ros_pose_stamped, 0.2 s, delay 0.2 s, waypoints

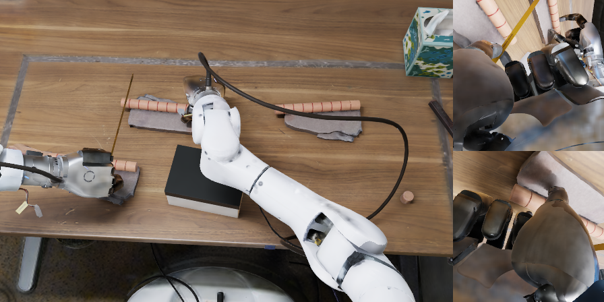R 636 68 33, 2 20 -98, -99 14 1, 46, tips -24 -138 242, -22 -194 243, -3 -143 149, 20 -139 146, 38 -145 136. L 429 222 85, 47 -3 -88, 12 -99 10, 0, tips -15 155 233, -17 162 232, -4 148 149, 15 150 144, 34 154 132. Camera -6 -53 1114, 44 2 -90, 5 -100 0
right_pose: {position: {x: 0.6363, y: 0.0679, z: 0.0334}, orientation: {x: -0.653, y: 0.751, z: 0.070, w: 0.075}}
right_gripper: {position: 0.0456}
right_thumb: {thumb_x: -0.0240, thumb_y: -0.1385, thumb_z: 0.2417}
right_index: {index_x: -0.0225, index_y: -0.1936, index_z: 0.2427}
right_middle: {middle_x: -0.0030, middle_y: -0.1432, middle_z: 0.1489}
right_ring: {ring_x: 0.0203, ring_y: -0.1394, ring_z: 0.1460}
right_little: {little_x: 0.0378, little_y: -0.1455, little_z: 0.1365}
left_pose: {position: {x: 0.4289, y: 0.2216, z: 0.0845}, orientation: {x: 0.967, y: 0.071, z: 0.241, w: 0.035}}
left_gripper: {position: 0.0000}
left_thumb: {thumb_x: -0.0150, thumb_y: 0.1552, thumb_z: 0.2325}
left_index: {index_x: -0.0170, index_y: 0.1622, index_z: 0.2316}
left_middle: {middle_x: -0.0044, middle_y: 0.1483, middle_z: 0.1494}
left_ring: {ring_x: 0.0149, ring_y: 0.1497, ring_z: 0.1438}
left_little: {little_x: 0.0337, little_y: 0.1537, little_z: 0.1321}

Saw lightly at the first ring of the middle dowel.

right_pose: {position: {x: 0.6369, y: 0.0686, z: 0.0342}, orientation: {x: -0.653, y: 0.750, z: 0.071, w: 0.075}}
right_gripper: {position: 0.0089}
right_thumb: {thumb_x: -0.0194, thumb_y: -0.1496, thumb_z: 0.2388}
right_index: {index_x: -0.0196, index_y: -0.1802, index_z: 0.2399}
left_pose: {position: {x: 0.4290, y: 0.2217, z: 0.0836}, orientation: {x: 0.967, y: 0.071, z: 0.240, w: 0.035}}
left_thumb: {thumb_x: -0.0150, thumb_y: 0.1551, thumb_z: 0.2326}
left_index: {index_x: -0.0170, index_y: 0.1621, index_z: 0.2316}
left_middle: {middle_x: -0.0043, middle_y: 0.1482, middle_z: 0.1495}
